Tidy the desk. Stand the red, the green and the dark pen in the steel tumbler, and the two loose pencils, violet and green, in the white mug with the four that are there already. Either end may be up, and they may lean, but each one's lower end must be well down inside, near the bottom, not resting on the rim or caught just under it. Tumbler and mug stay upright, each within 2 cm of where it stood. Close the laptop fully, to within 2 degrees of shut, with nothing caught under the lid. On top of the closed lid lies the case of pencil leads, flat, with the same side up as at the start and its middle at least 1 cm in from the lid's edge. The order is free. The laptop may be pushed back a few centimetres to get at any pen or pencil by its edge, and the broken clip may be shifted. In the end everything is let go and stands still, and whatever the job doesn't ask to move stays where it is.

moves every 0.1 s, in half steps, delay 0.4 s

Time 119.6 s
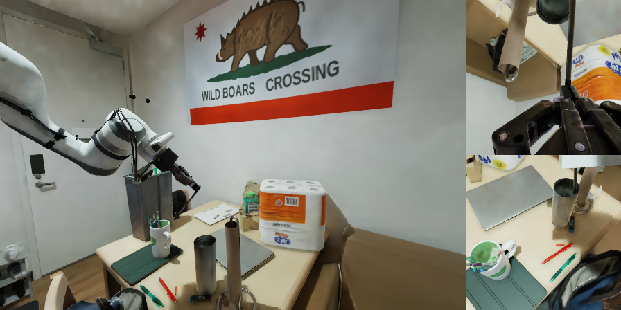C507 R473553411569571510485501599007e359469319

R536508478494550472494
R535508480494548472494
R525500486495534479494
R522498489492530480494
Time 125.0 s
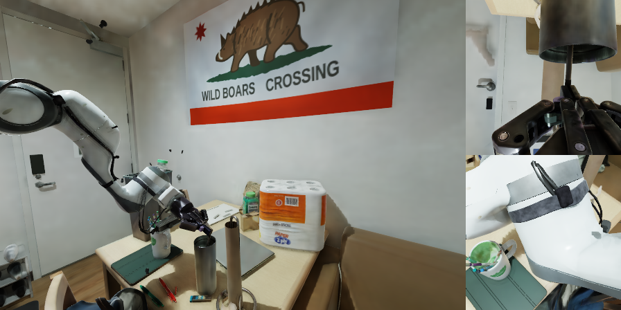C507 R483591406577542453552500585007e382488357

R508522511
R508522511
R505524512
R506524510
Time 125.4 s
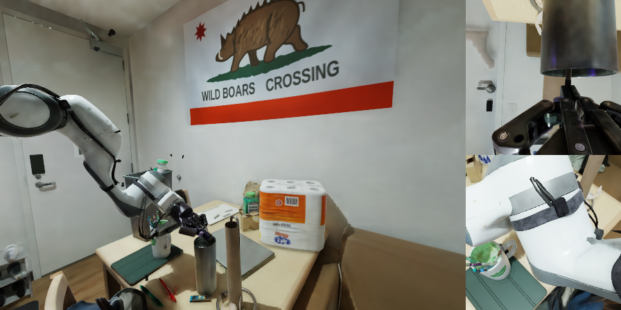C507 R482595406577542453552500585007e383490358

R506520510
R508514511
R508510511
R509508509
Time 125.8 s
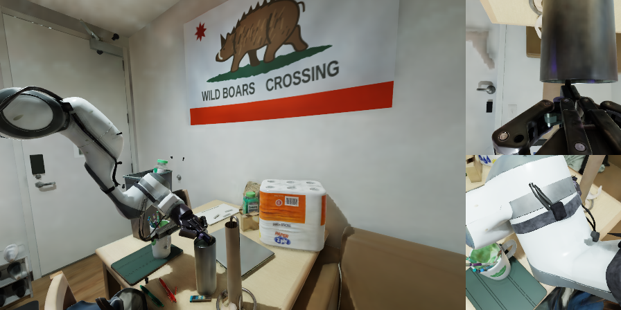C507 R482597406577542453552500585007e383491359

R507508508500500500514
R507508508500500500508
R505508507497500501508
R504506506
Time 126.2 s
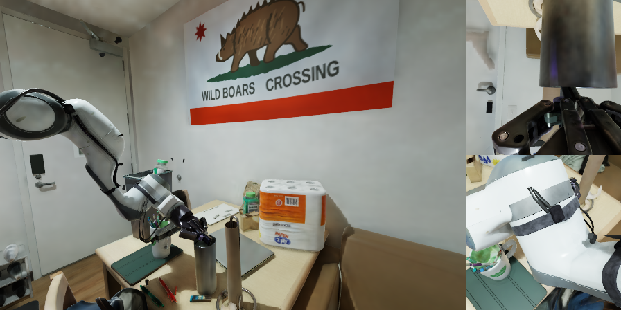C507 R482598406578542453552500585007e384491360

R503504504
hold
R501496498
R499494497
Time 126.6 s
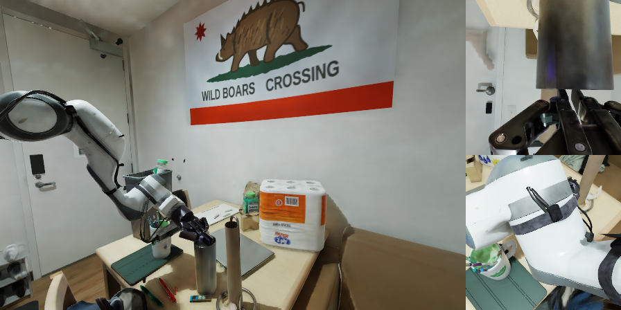C507 R483599407578542453552499585014e384492360

R497494496
R497496496
R497496496
R497496496
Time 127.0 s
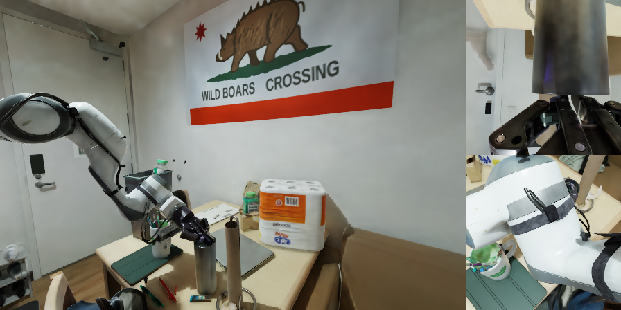C507 R483599408578542453552499585014e385493361

R497496496
R497496496
R497496496
R496498498
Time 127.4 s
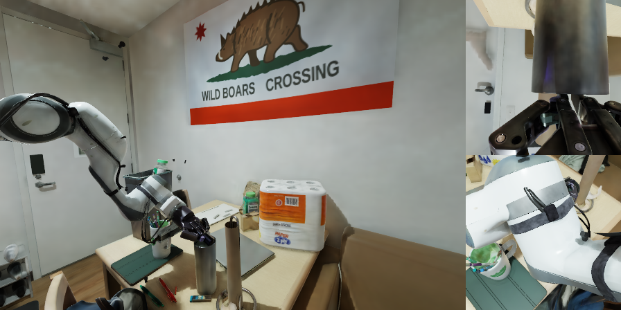C507 R483599408578542453552500586014e385493361

R496498498
hold
hold
hold
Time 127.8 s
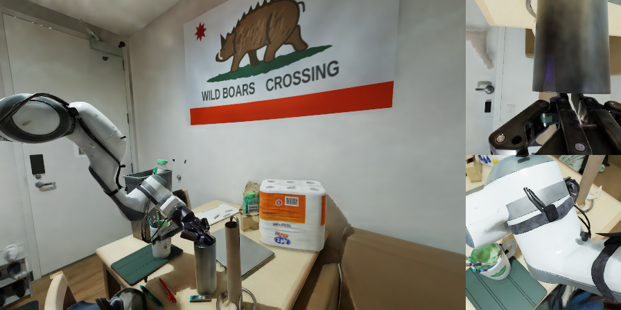C507 R483599407578542453552501585014e384493361

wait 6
R489472503
R479444510
R461434507505492507500
R444436500511486514500
R433474481514476525500
R429510468518470532500
R431536455519466537500
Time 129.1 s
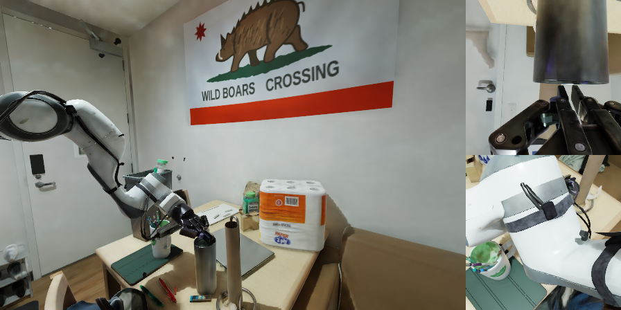C507 R482594409577542453552501585014e382490358

R432548449517464540500
R438544455517464540500
R444538460516464540500
R456530468516464540524
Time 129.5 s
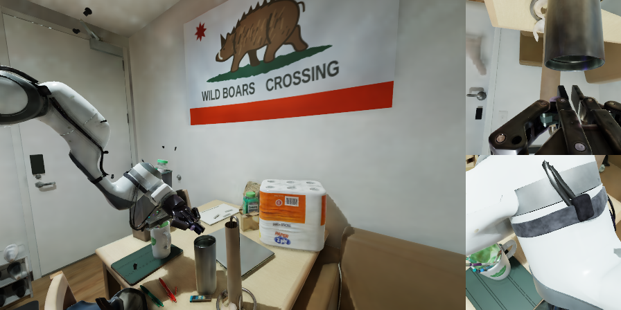C507 R473591407576554464542501591014e377481349

R466526474513464540524
R479540480512464542522
R491556486510466541511
R500576491508468540500
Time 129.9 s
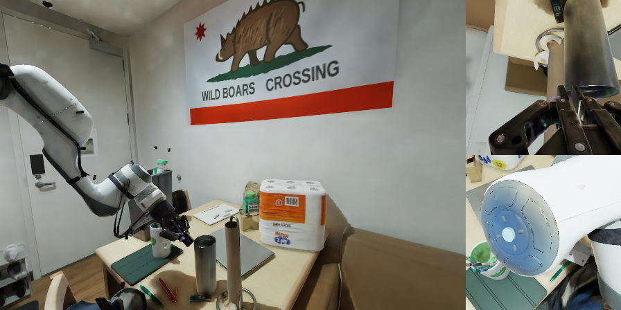C507 R464598401568571481526502597017e373476339

R507592495507468539500
R511582501504476531500
R515592506503478529500
R520592510503478529500
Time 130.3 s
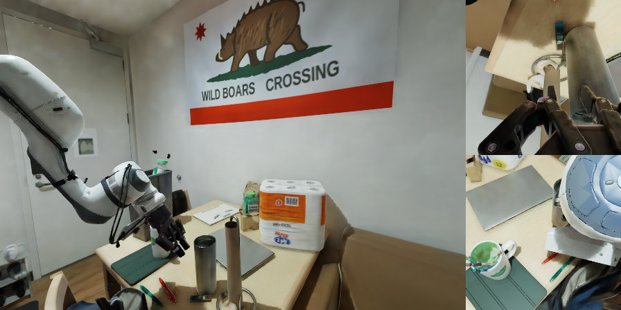C507 R462604398553585494509501600038e374474334

R523590516504478527500
R524568519504484518500
R526562520504486513500
R523556521504488513500
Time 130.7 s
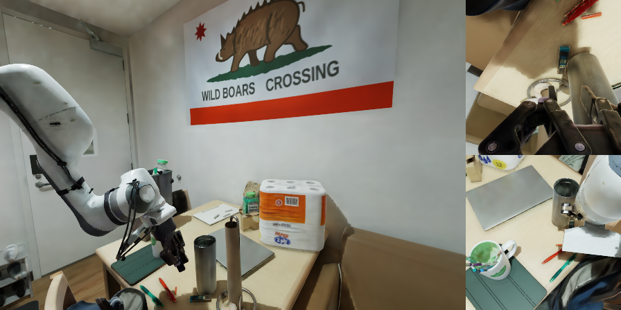C507 R461616395539592499497502600038e381477335

R521552520504490513500
R521548520505490512500
R520542517504492509500
R519538516505494507500
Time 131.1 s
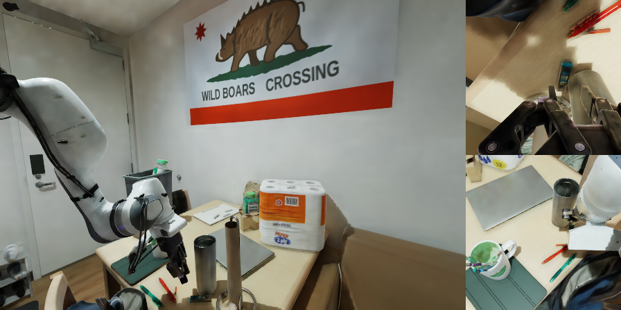C507 R462624395530596501489503599038e388481337

R519534516505494507500
R517532515505496507500
R518532514505496507500
R518530514504496506500
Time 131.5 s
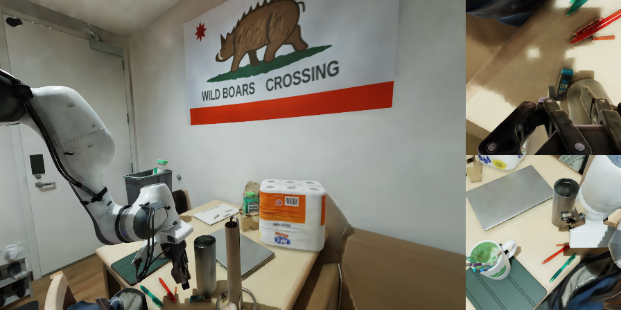C507 R463629395524597501485502599038e393484338

R516524513
R516518513
R513514514
R514512512
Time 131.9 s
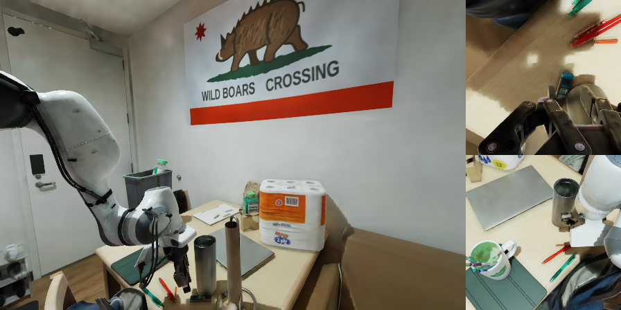C507 R464632395521598502482501598038e396486338

R512510511
R512510508
R509508505
R505506503
